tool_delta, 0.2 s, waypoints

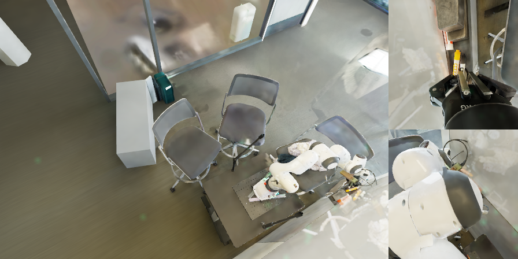R 1383 1848 460, 16 87 -47, -29 50 82, 14. Camera 1980, 0 87 49, 100 0 0

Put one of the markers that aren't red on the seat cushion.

R504483461500501501486
